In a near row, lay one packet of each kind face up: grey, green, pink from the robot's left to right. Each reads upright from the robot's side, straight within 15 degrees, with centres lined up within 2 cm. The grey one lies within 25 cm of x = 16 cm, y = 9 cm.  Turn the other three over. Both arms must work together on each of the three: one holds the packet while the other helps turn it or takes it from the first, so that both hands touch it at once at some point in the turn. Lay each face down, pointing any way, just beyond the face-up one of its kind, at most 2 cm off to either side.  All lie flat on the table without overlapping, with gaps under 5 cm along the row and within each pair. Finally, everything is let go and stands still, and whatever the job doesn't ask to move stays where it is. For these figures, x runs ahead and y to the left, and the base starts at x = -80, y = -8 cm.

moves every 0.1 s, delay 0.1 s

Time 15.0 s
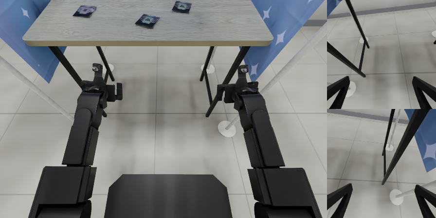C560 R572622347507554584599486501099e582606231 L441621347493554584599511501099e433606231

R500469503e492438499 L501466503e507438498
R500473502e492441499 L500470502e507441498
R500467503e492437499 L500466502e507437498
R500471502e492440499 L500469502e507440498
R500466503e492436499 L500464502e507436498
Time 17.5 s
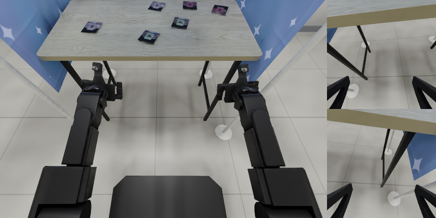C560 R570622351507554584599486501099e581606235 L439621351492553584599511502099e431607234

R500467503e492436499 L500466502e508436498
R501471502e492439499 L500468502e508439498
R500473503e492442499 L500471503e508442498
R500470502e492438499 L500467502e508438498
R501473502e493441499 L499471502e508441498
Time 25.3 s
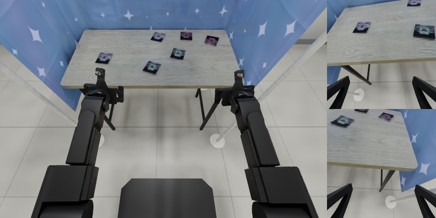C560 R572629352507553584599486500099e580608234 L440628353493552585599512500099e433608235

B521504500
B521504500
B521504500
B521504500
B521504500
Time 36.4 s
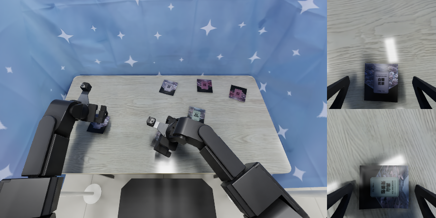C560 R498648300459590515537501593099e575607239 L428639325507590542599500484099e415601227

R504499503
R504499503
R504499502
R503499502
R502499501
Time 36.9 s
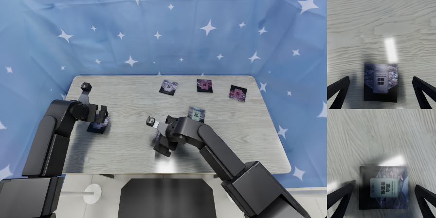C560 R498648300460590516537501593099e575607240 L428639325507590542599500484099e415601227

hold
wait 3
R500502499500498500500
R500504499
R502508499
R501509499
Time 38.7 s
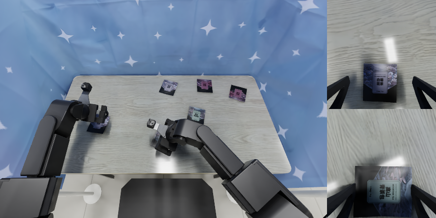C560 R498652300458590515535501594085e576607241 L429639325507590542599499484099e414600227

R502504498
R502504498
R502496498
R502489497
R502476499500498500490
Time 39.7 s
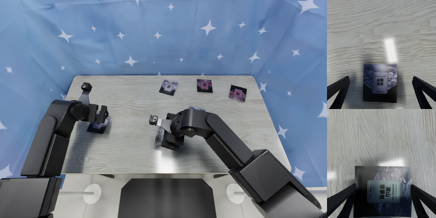C560 R503642301456590506515500599084e582604248 L429639326508590543599499484099e414600227

R513511506499489499490 L499524497
R506516504499495499490 L499525496497500499500
R501516499499498499504 L501516497
R499512498 L501509497
R498505500 L503504499
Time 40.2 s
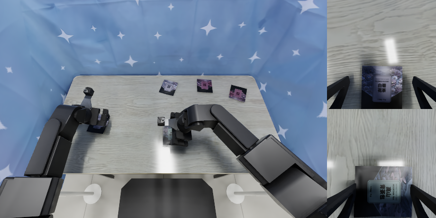C560 R508648304457590500500500600084e587599256 L428646326507590543599500484099e414600227

R497501499 L503503499
R496498499 L501502499
R496497499
R496497499
R496497499
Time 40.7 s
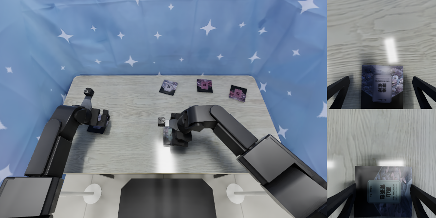C560 R509649304457590500500501600084e587599256 L428647325508590543599499484099e414600227

R498498500
R498498499
R498498499
R498498499
R498498499
R498498500
R498498500
R498498500
R499498500
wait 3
R500502500 L501502499
R499505500 L501505498500501500500
R501507500 L501510497
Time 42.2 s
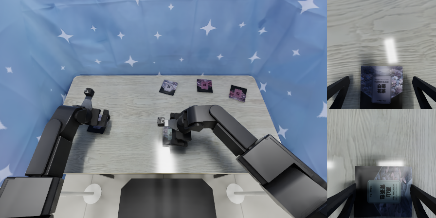C560 R508649304456590500500500600084e587599256 L428647326508590543599499484099e414600227

R501509499 L500514496
R502508498499500499516 L500512495
R502505498499500499516 L500508496
R502503498500500499511 L501505497
R502503499 L500505498
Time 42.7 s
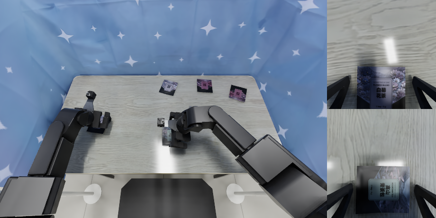C560 R508650304456590501500499600098e586599256 L428651325508590543599499483099e414601227

R502494499 L501505498499501501469
R502486499 L500505498499501501469
R501469502500501502500 L500504499500500500483
R504459506501502504500 L501504499499500500493
R511463515502505510500 L501504498499500500493
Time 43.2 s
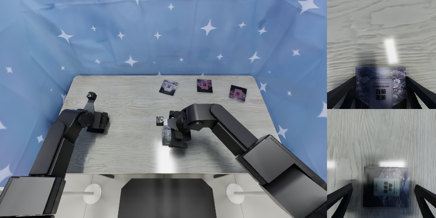C560 R507643303456590498500502600098e587599256 L428652325508590544599500483075e414601227

R520472521501509514500 L501504498499500500493
R533478528498513516500 L501504497
R534478530497513519500 L500504497
R534481531495513519500 L501497497
R535483531493514519500 L501489497
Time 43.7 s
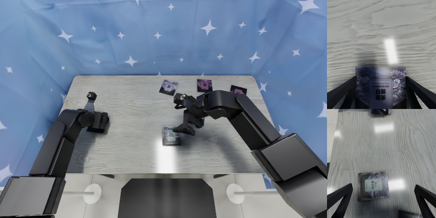C560 R513627313428570506513506599098e595597254 L428652325508590544599500483075e415601227

R535484532492513519500 L504473500499501498490
R535482532491512519500 L506458504502502496490
R533484533491511517500 L511451515505505490504
R531484531491509516500 L517451522506506484500
R525491523493507510500 L518452529507507481500
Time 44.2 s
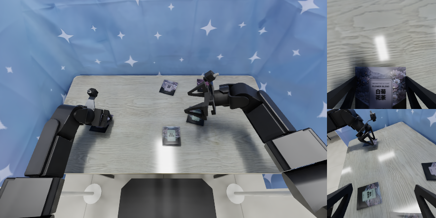C560 R523615326408538511523528593098e600593255 L436644323524590537596484477075e415600228

R520498517496505504500 L522447536509508476500
R508496511496503505500 L521452534508508476500
R500493513496503506500 L522459530507507476500e494491531
R484486519494504511500 L524461530507507475500e496491531
R470482524491504517500 L528463528508509477500
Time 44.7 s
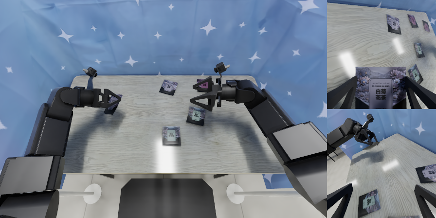C560 R526610334404523516524541588098e597592260 L456621336572559537570443457075e416599241

R458479527489502521500 L527462529509507476500
R458479529487503523500 L533462528509506474500
R463482529487502520500 L537464527509506473500
R465485526487500519500 L537463528510505473500e520494537
R470491520491500512500 L536463529511503473500e523493539
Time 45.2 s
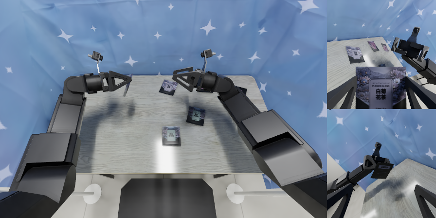C560 R508599345402489518507562578098e583593270 L470606346593517534535427441075e423599254

R473496514494500506500 L536465527511504475500
R478501506497500502500 L533468525508502477500
R480501504 L529473523507501480500
R487500502 L516479515506500487500
R493498503 L508489512502500495500
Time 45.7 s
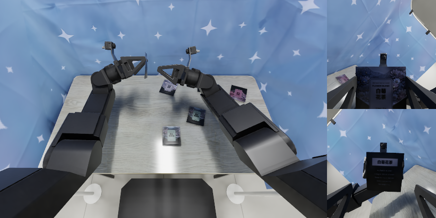C560 R494597349404480517500568574098e572592276 L488591357591470529500430428075e436596269

R499499504 L499490506
R501499504 L497490505
R501498504 L498488504
R501498504 L498487504
R501498503 L498487504
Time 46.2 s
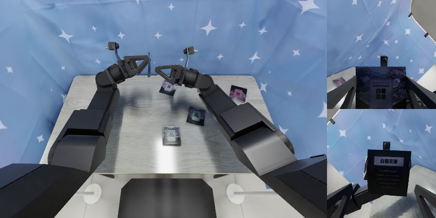C560 R494597349404481518500568574098e571592277 L488592357591470529500430428075e438595272

R501498503 L498489504
R501499502 L498492502
R501499502 L499496501
L499497500
L499497500
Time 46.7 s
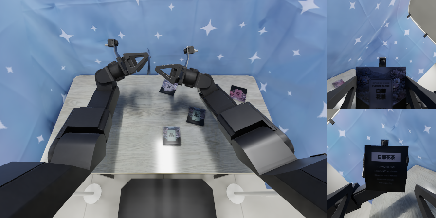C560 R494597350403481518500568574098e571592277 L488590358591469529500431427075e438595273

L499497500
L499498500
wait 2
R495500501
R491500501
R482500500
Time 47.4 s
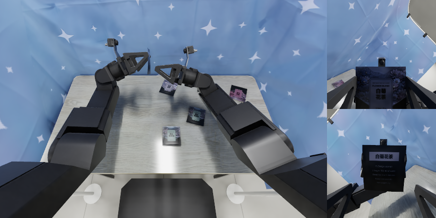C560 R493598350403481518501568573098e570592278 L488589358591469529500432427075e438595273

R476499500
R480498500
R486498500
R496500500
hold
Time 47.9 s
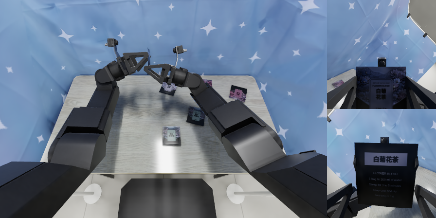C560 R484598350403481518500567574098e565592279 L488589358591469529500432427075e438595273

hold
hold
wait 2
R501500500500500501469
R501500500500500500469
R500501501499500500482
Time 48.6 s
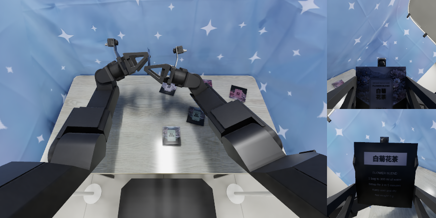C560 R485598350404481518500568574077e564592279 L488589358591469528500432427075e438595273

R500498500500500500491
R500499500500500500492
R500499500500500500492
L500499500500500500526
L500499500500500500526
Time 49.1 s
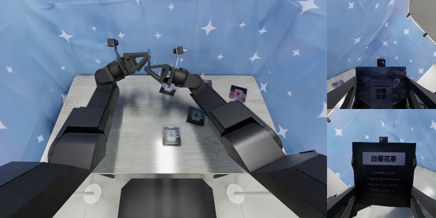C560 R485598350404481518500568574076e564592279 L488589358591469528500432427083e438595273

L496499500500500500517
L492499500
R500501499501500498490 L480500500
R500503498502500497490 L466501500
R502509495506499490490 L470505501
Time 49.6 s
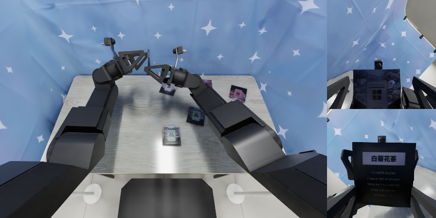C560 R484599350403483518502567574075e566592279 L482587358590466528498433426099e436594273

R503515492508499483490 L482507500e479491502
R509519490511498478490 L496506499e485492502
R510524485514497474490e527498494 L501509497498502504500
R508528483512495474490 L499506499
R505527480512492473490 L500505499
